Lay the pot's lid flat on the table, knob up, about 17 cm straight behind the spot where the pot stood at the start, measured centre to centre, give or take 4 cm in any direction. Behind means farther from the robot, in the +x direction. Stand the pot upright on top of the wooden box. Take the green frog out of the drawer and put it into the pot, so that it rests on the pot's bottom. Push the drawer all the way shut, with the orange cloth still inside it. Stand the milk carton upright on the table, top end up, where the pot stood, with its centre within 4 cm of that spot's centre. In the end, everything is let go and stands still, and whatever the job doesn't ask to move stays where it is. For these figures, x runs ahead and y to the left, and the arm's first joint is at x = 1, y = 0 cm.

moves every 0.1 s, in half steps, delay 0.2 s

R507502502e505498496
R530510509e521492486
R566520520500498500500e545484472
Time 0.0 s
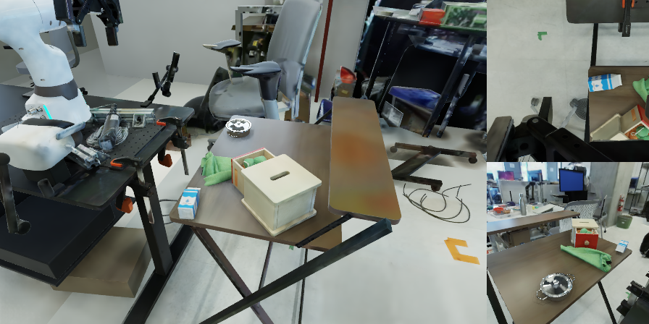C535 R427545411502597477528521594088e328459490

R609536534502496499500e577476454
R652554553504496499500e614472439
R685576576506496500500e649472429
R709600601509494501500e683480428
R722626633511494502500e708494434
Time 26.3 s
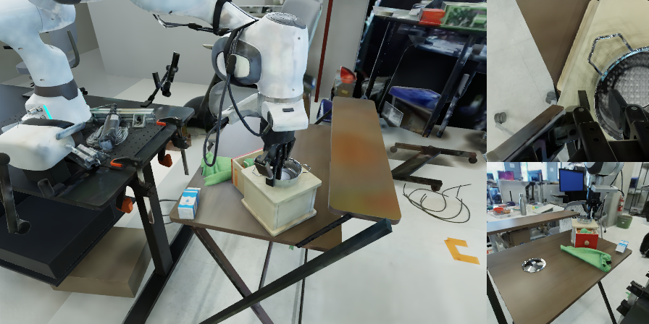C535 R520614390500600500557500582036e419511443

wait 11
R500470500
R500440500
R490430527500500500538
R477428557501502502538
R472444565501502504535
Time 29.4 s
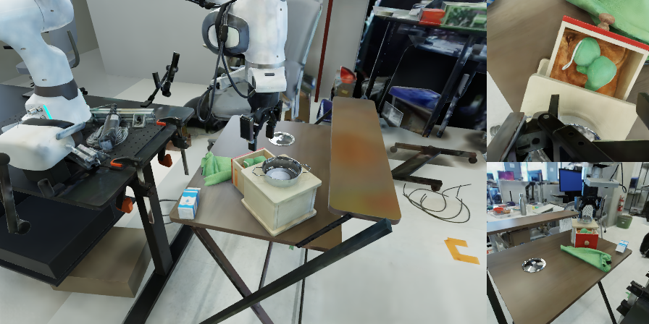C535 R513608421499600501561500579075e412489456

R481496530
R481494526
R483492519
R484490514
R485490512
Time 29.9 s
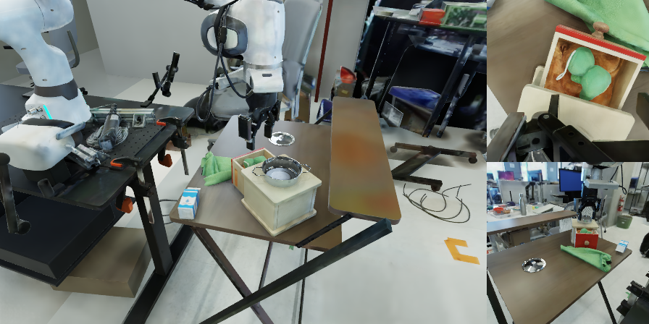C535 R513609423499600501562500579075e412488456

R485490512
R485490512
R487490511
R490492508
R493496505
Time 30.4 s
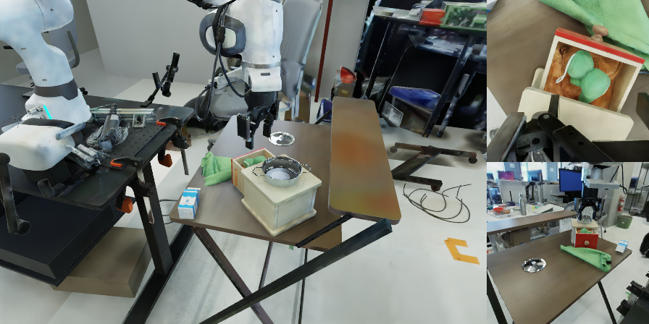C535 R511608424500600501561499579075e411487457

R497500499
R501502496
R502504495
R502504495
R502504495
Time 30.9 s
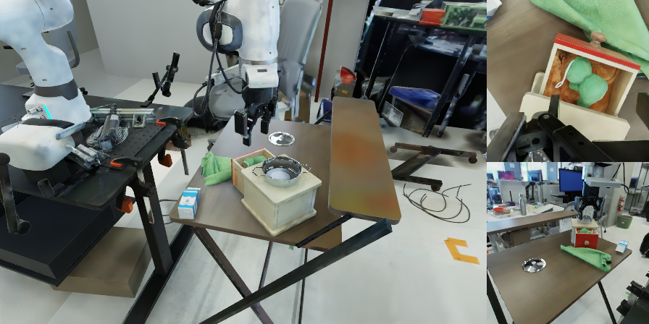C535 R510607425500600501561500579075e410485457

R503502497
R503502497
R504502499
R504502499
R504502499
R504502499
R508528497500496500486
R509554497500492500486
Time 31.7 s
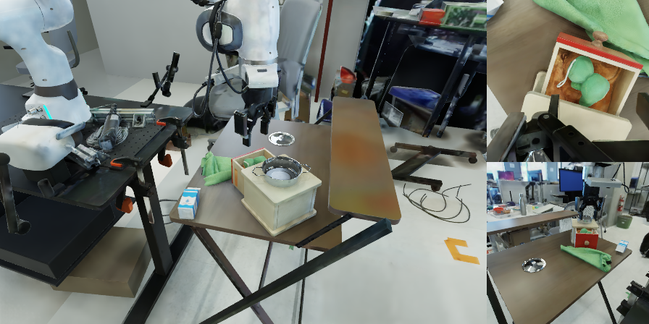C535 R510607425500600500561500579075e410486457

R509552497500492500489
R509558497500492500500
R509554495500492500500
R511536494500492500500
R509534495500494500500
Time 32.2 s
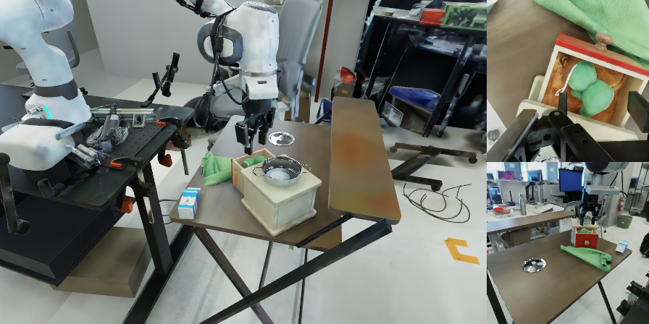C535 R510616425499600500560500580061e413489456

R509530495
R509530495
R509530495
R508526493
R506524494
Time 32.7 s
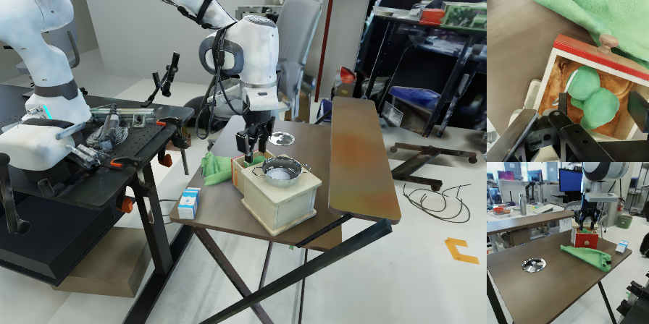C535 R511622425499600500559500581061e415493455

R506522494
R506520494
R506520494
R506514494
R506510494
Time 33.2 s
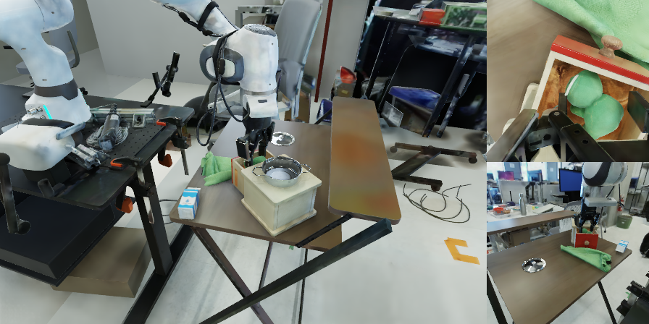C535 R511626425499600500559500581061e416495455

R506504494
R506502492
R504502494
R502502495
R499502496500498500460
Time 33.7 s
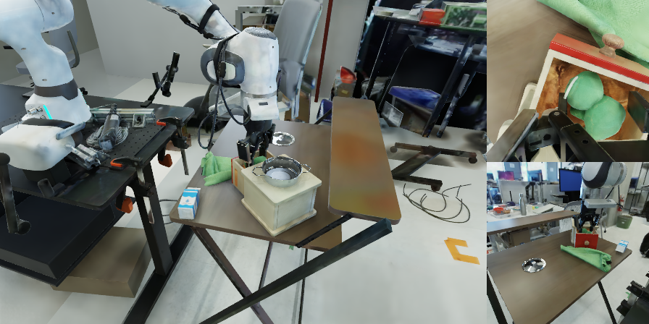C535 R512626425500600500558500581061e417496454

R499500498500500500460
R498500501500500500460
R499498503500500500460
R499498503500500500460
R499500503500500500460
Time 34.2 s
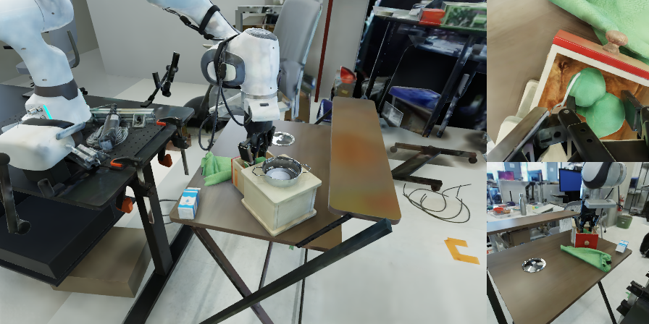C535 R512627424500600500558500582047e417496454

R499500503500500500460
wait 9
R493494509
R487490517
R484476522
R481462526
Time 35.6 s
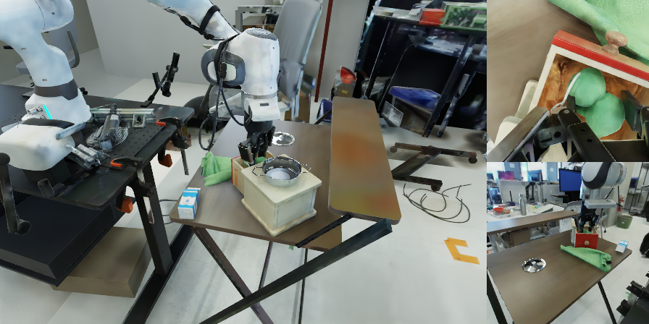C535 R512627424500600500557501582047e417496455

R482442521
R482426517
R484398510
R485376505
R499386484503504503490
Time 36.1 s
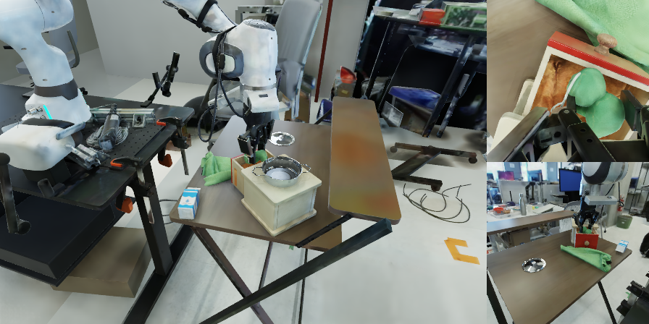C535 R512618426501600499556500583047e414491457

R510406463503504503490
R522434446503502503490
R535464429
R545486421505502502490
R553502420505502502490
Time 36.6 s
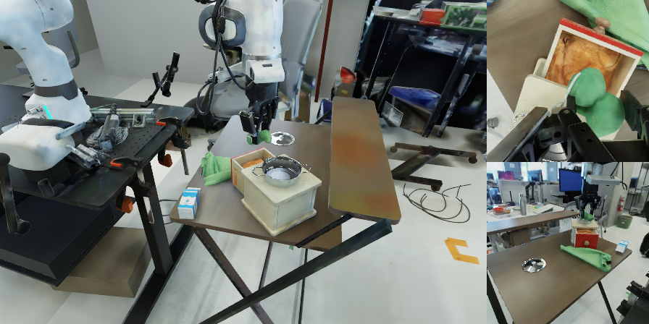C535 R514602419501600498557501582043e412488456

R548510437505500502460
R546512444505500502469
R542510451505500502479
R500500500500500500486
R500500500500500500495
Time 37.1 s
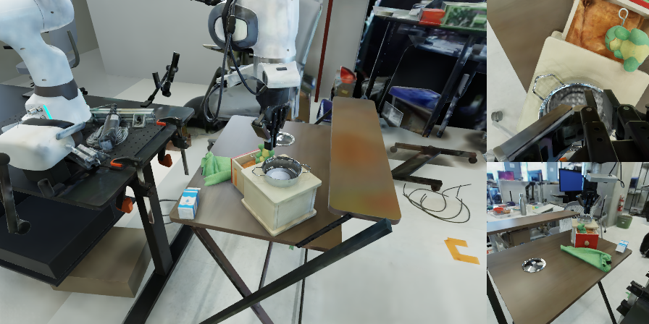C535 R521603408501600498557501582002e415494453

R494498506
R495492504
R496492499
R494492500
R494492500
